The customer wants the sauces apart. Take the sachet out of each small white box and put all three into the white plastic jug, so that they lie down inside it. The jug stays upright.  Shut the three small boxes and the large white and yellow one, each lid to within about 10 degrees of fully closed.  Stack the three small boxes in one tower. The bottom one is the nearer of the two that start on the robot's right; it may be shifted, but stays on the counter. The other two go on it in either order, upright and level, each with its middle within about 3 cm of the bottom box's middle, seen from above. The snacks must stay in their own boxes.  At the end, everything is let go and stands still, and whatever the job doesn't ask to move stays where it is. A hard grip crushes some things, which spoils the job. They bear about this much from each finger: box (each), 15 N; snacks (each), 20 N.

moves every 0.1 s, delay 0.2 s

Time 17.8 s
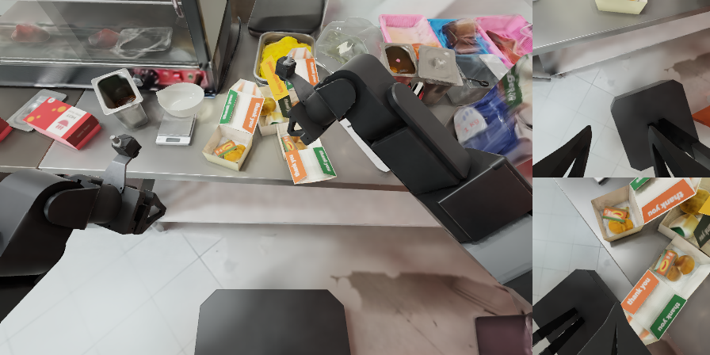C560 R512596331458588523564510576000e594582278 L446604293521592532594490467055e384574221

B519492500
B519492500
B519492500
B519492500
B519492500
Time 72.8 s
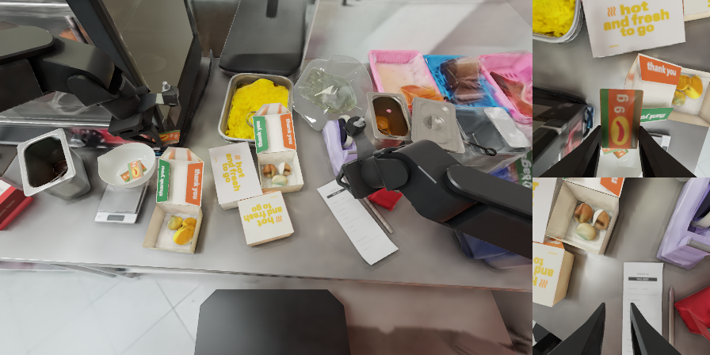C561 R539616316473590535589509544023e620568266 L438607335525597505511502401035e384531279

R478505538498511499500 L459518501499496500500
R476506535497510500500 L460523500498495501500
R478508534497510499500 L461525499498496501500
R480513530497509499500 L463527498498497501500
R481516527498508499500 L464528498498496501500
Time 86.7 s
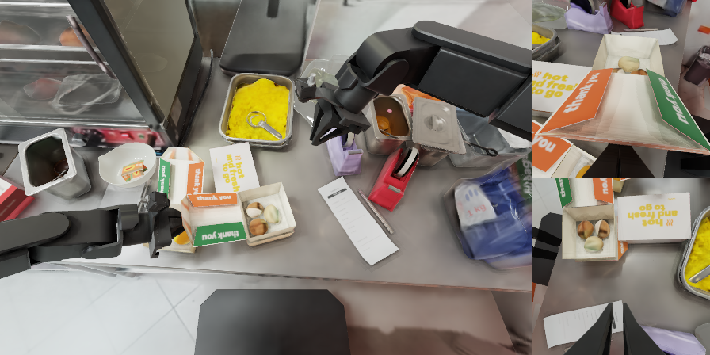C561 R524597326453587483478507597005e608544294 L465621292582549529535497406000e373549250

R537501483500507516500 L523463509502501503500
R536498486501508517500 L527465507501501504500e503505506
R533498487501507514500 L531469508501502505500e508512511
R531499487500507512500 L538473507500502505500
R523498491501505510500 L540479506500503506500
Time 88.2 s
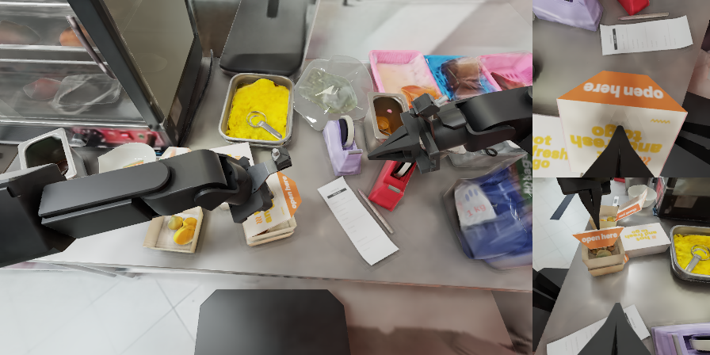C561 R548596316416555496496501600000e631554262 L502614302554582519534499406000e399568277

L502519506500499507500
L499513506500499505500
L501510505500500503500
L500505504
L498503504
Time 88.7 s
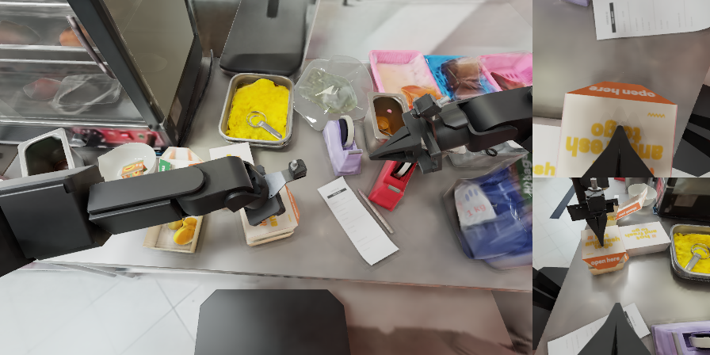C561 R548596316416555496496500600000e631553262 L505624302544588515535499406000e407572281

L497503503
L497503504
L491489502500498502500
L485476501500497502500
L486463499501498499500
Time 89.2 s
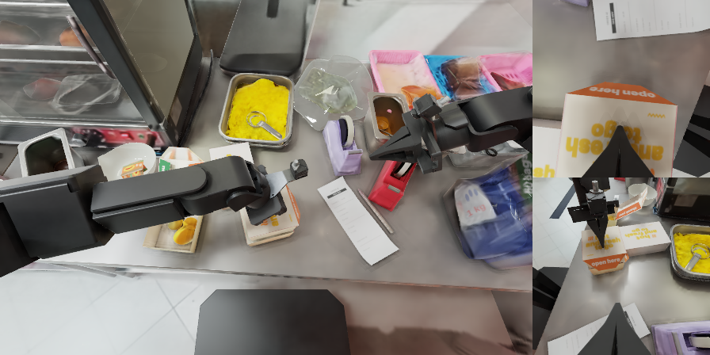C561 R548596316417555496496500600000e631553262 L505624303543589515535499406000e407572281

L476467499502493498500e474493483
L469477499502487497500e471497474
L464490492500484498500
L462496487499485499500
L464493490500486498500
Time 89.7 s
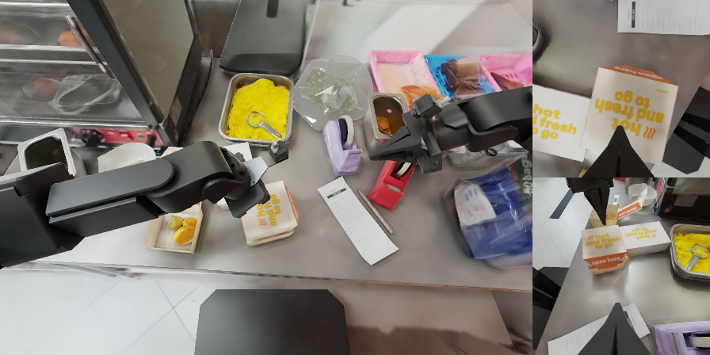C561 R548596315417555496496500600000e631553262 L494614303539590521549499413000e399569276

L463492491500485499500
L463493491500484499500
L465493490500485499500
L463494490499485499500
L463493492499485499500e479490467
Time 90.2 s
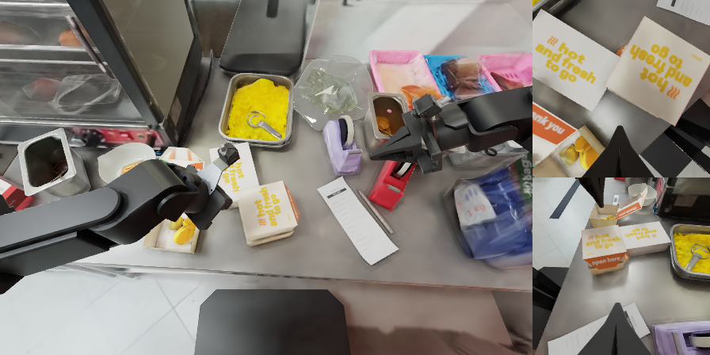C561 R549596316417555496496500600000e631553262 L475614299532590529572496431000e387566262

L463496492499485499500e480490467
L464498493499485499500
L463500494498486500524
L462501497499486500524
L463504497498486499518
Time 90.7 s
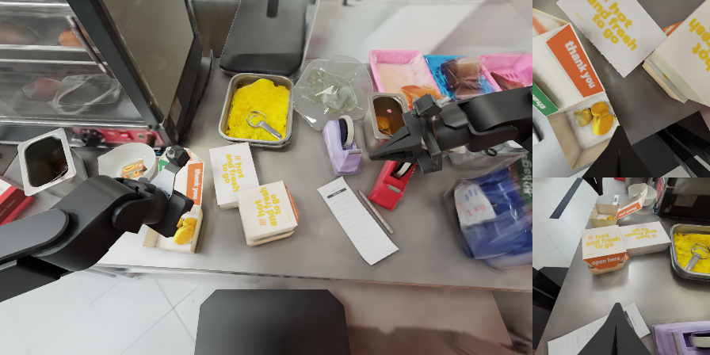C561 R549596316417555496496500600000e631553262 L457615296524591534588494454003e378561248

L462508498497486500500
L461510502497487500500
L460513504497487500500
L460515505498488502500
L468515503497490501500
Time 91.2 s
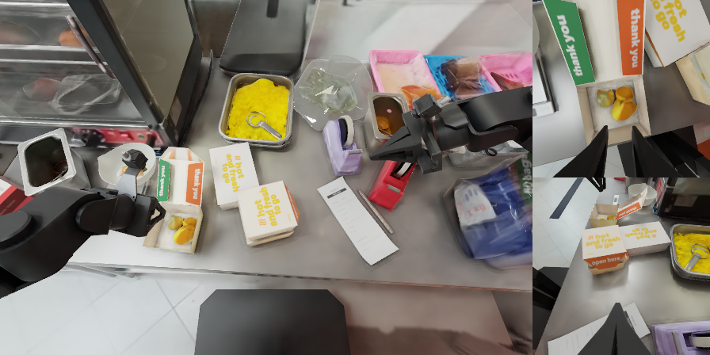C561 R549596316417555496496500600000e631553262 L441619296520592534597488477023e372554239

L476512501498492501500e498499489
L483511502500495502500e500504491
L490512501500497501500
L494511501
L498509501
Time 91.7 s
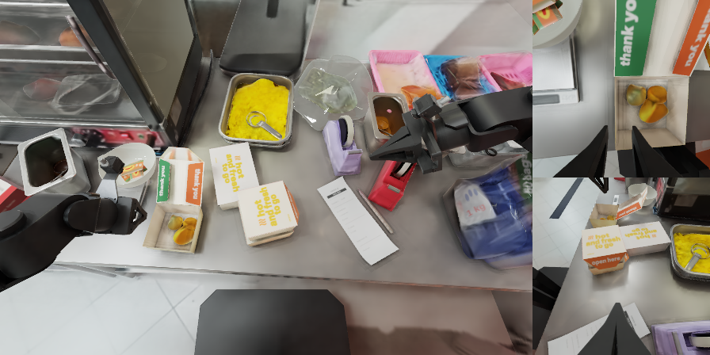C561 R549596316417555496496500600000e631553262 L428626296513594533599489491023e371552235

L500506500
L500506499
L501507499
L501508499
L501508498
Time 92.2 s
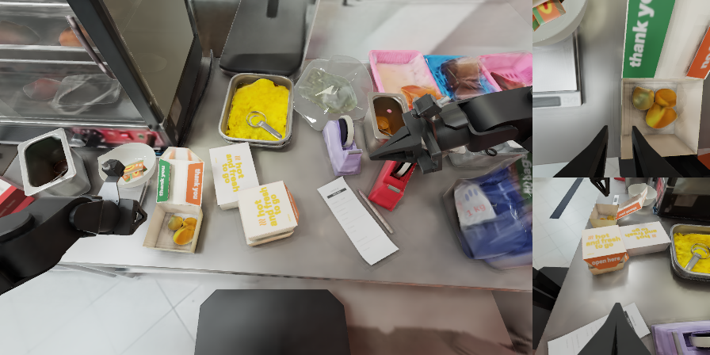C561 R549596316417555496496500600000e631553262 L428629297513593533599489492023e371554234

L501507497
L501505497
L501502497
L501501497
L501501497
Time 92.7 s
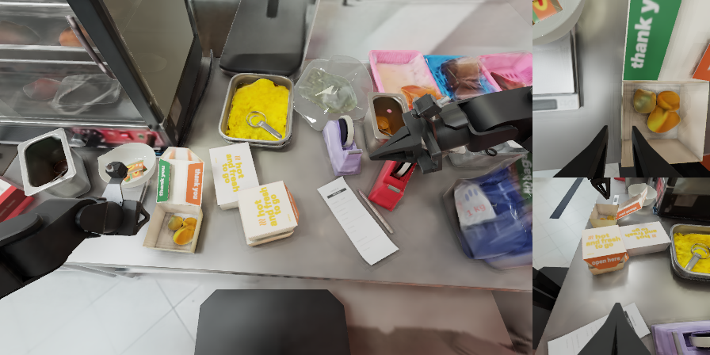C561 R549596316417555496496500600000e631553262 L428632298513593533599489492023e372555235

L501501497
L501500498
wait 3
L503511502
L505521504
L506527501
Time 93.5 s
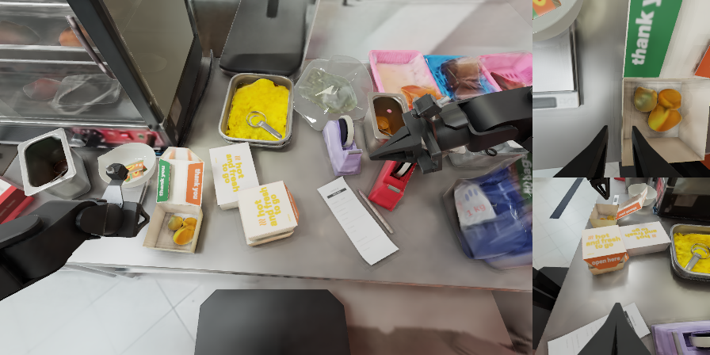C561 R549596316417555496496500600000e631553262 L428632297513593534599490491023e372556234

L502523500
L497517501
L498515500
L500510499
L500505498
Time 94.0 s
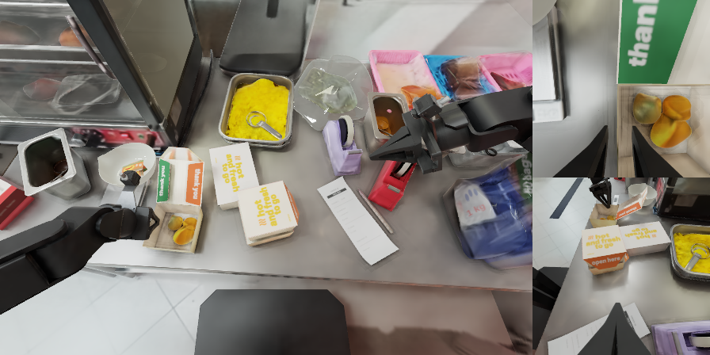C561 R549596316417555496496500600000e631553262 L430641298513593534599489491023e375562235

L499502499
L499502499
L499502499499501500483
L499502499499501500483
L497502500500500500493
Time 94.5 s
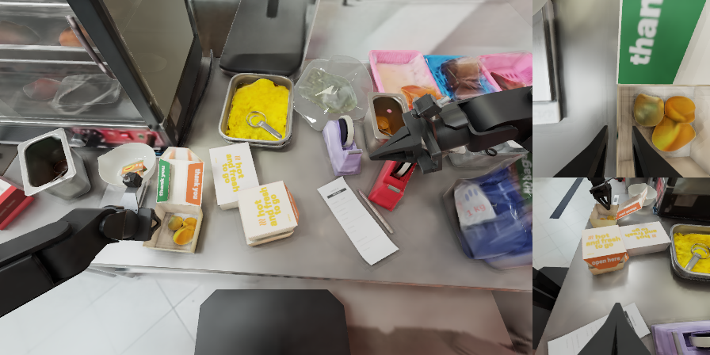C561 R549596316417555496496500600000e631553262 L431642298514593534599489491018e375563235

L498501500
L498501500
hold
L498492500
L497483500
L499468501
L501456504
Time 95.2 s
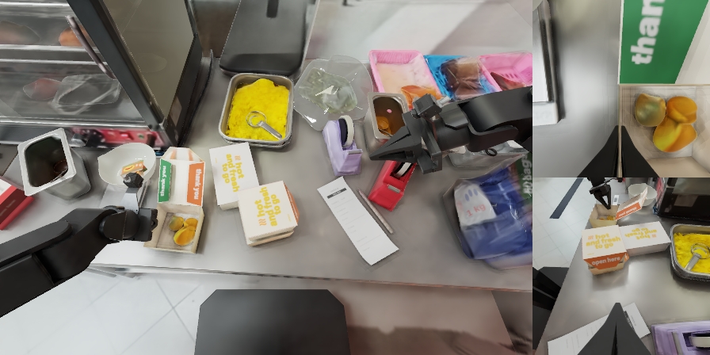C561 R549596316417555496496500600000e631553262 L430642297514594532599488491002e375562235

L505455507504501498500
L506459509504501498500
L506472510504502498500
L505482510504502499500
L503489508503501500500e500501498
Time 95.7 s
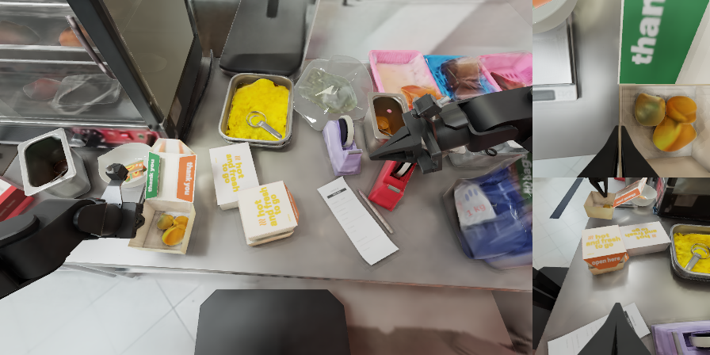C561 R549596316417555496496500600000e631553262 L429630295513595530599489492002e372555234

L504489508503501499500e500502498
L505490508504500498500
L505494502
L504496500
L502497501
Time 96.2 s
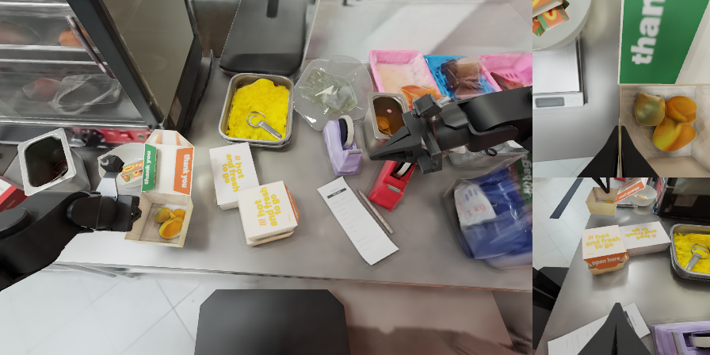C561 R549596316417555496496500600000e631553262 L428627298512594532599490491002e371554234

L501498502
hold
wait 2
L510483502500507500500
L520465505500514500500
L528455513504517500500
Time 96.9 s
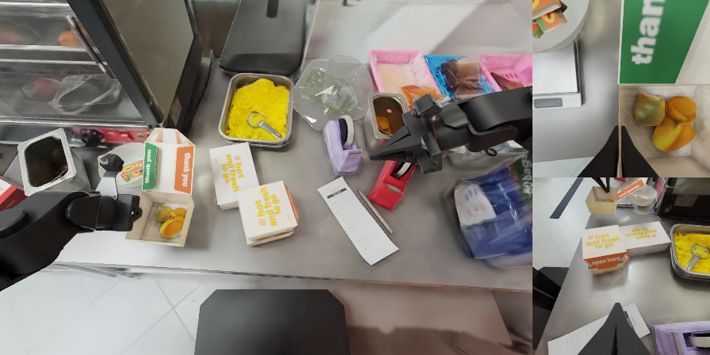C561 R549596316417555496496500600000e631553262 L429626297514594531599489490002e371553235

L525457515504517500500
L529474510501517500500
L532484512502516500500
L538494513502517499500
L539499513501517499500
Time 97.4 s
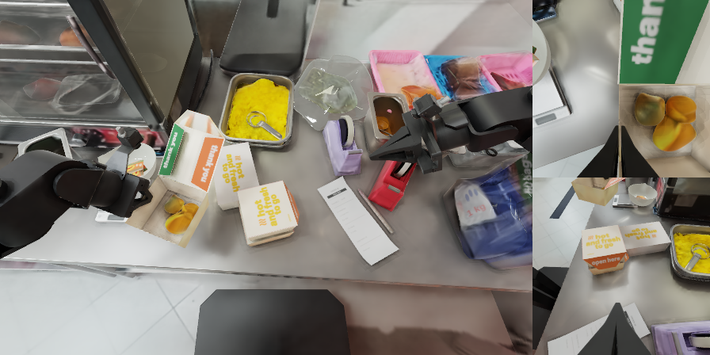C561 R549596316417555496496500600000e631553262 L442609300522594526592489462002e372552242

L535503513500515500500
L532504516501515501500
L534504515501516500500
L533503516501515500500
L532503516501514501500
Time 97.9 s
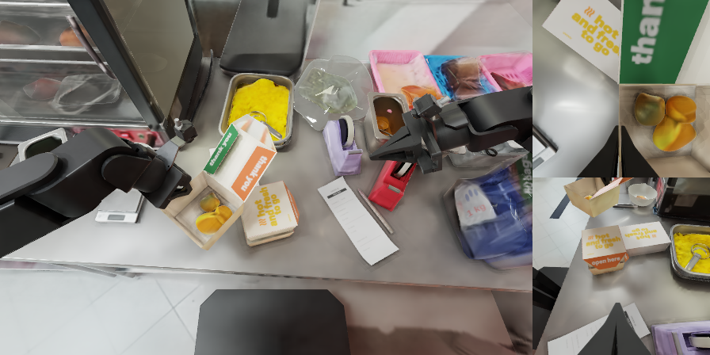C561 R549596316417555496496500600000e631553262 L462608303531593518574487434002e380561255

L533503517501515501500
L534503516501516501500
L534504517500515501500
L534504516500515501500e527492540
L532504515500513501500e526488539
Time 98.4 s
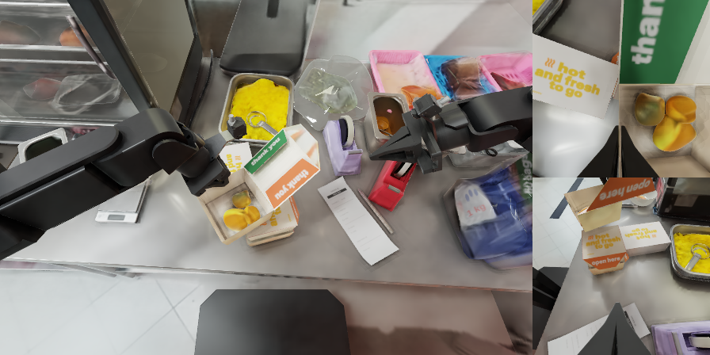C561 R549596316417555496496500600000e631553262 L480609308536593509551488415002e391565269

L516503513501508503500
L514506511500506502500
L515509508500508502500
L518507510500507501500e518491522
L512504509500504501500e512488518
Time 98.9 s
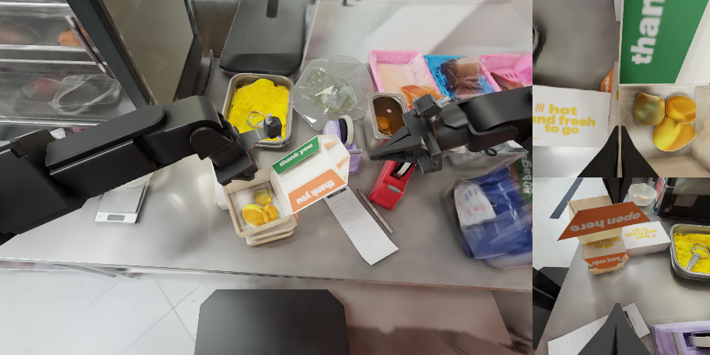C561 R548596315417555496496500600000e631553262 L492610312536593501533488406002e400564282

L501507509501502503500
L499511506
L500512504
L501510503
L501510503e503496505
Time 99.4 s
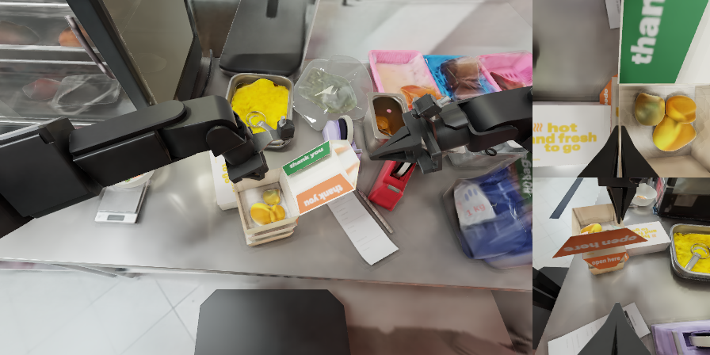C561 R549596315417555496496500600000e631553262 L496613313536593499527488404002e405562287

L500512501e503496505
L498512502
L498505507
L498504507
L498504507
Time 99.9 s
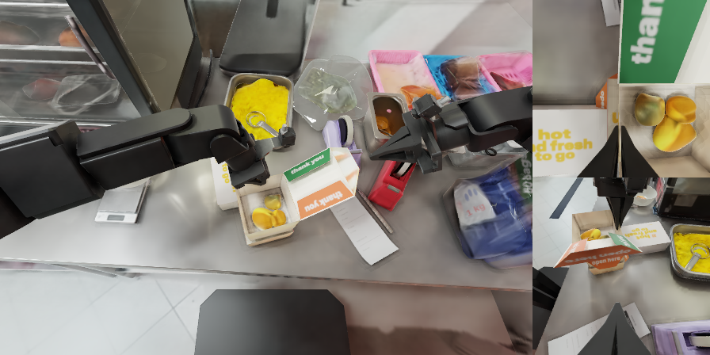C561 R549596315417555496496500600000e631553262 L497617312537593498526487404002e405562287

L498504506501500502522
L498504506501500502522
L498502504500499501512
L500500502
hold
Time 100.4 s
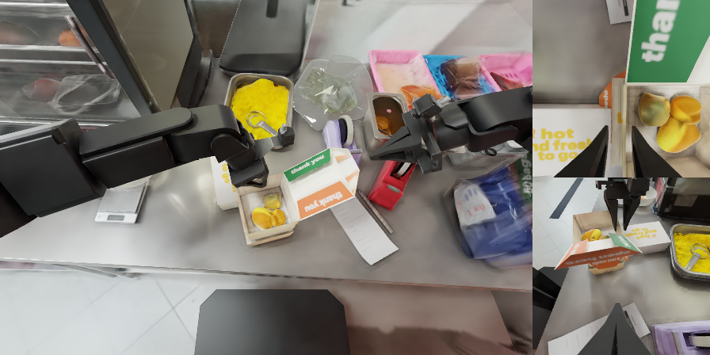C561 R549596315417555496496500600000e631553262 L496618314536593498527488404022e406562288

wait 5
L494486501
L489472501
L489466502
L480468503503499498540
L474472500503498497540
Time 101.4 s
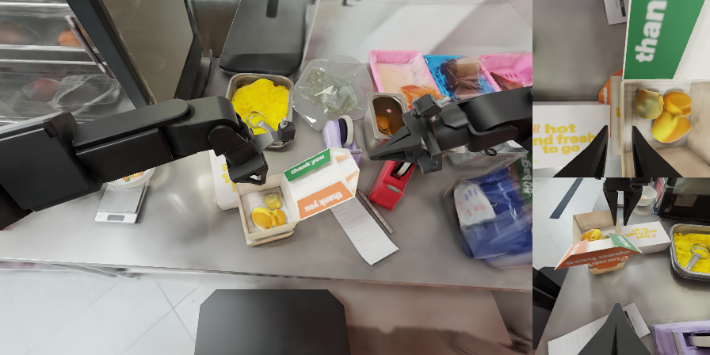C561 R549596315417555496496500600000e631553262 L494610314535594497526488404023e403558288

L478480500502498498540
R491511495500500503500 L475486500504497497540e475483485
R482522490500500506500 L470489499504496496531e470483478
R472527483498500507500 L459491496504496497514
R464526481497498507500 L458493497504495497500
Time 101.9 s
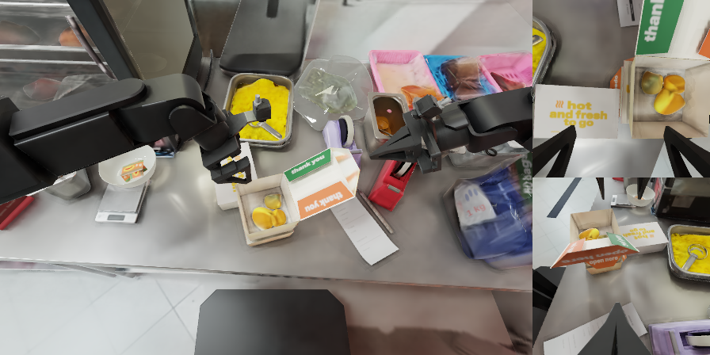C561 R549598316416554498497498600000e631555261 L485603315539592503530490405091e394552283

R462512484499498505500 L461493496504495497500
R463503489 L463494493503495496500
R468485487499498502500 L461494495503495496500
R473475487499497502500 L460494496503495497500
R475472487501496500500 L461495496503494497500
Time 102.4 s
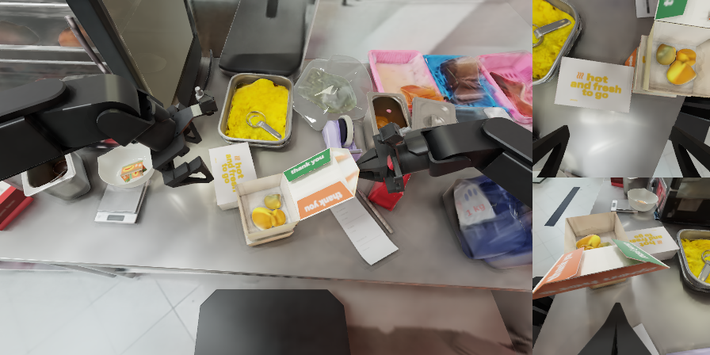C561 R535605311413549499499500600000e627564260 L466598315545588513537495407099e380543269

R475471491501497498500 L461495495503494497500
R471472490502497495500 L462496495503495498500
R469476489502497493500 L464496497503495498500
R464479485501496493500 L468497498503495498500
R459482484501495494500 L468499499502495499500
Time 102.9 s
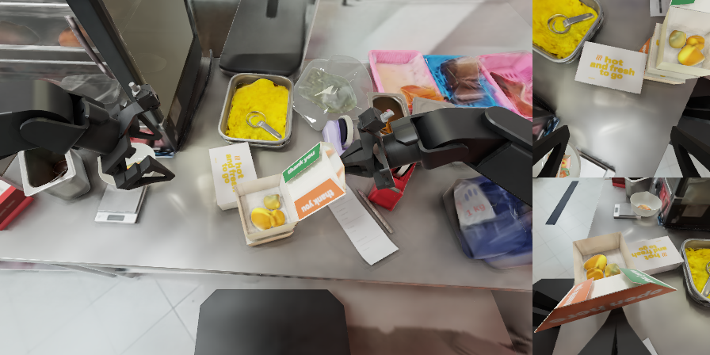C561 R525594307419558499500501600000e624563266 L449594314551583523543499410099e370533253

R457489482501495494500 L479501498500497500500
R459495483500496493500 L489502499
R460501483500496493500 L496502498
R461505484501496492500 L497501498
R465512486501496491500 L498501498
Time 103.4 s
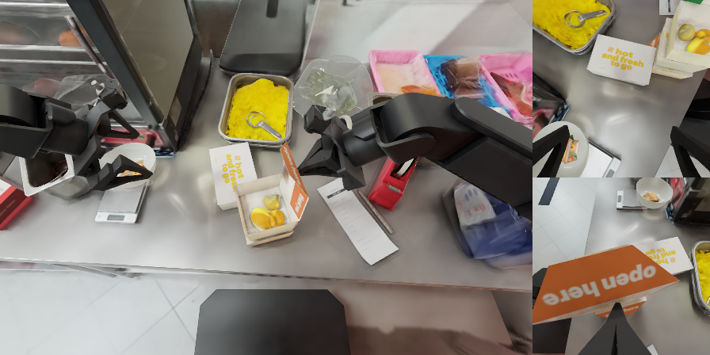C561 R510592303429570499500501600000e616565275 L441593314551582527547500412099e368529247

R466515486500496492500e463519517 L498501499
R472521490500497491500e466518514 L499501499
R473525490500498491500
R482530493499499489500
R486529493498499491500
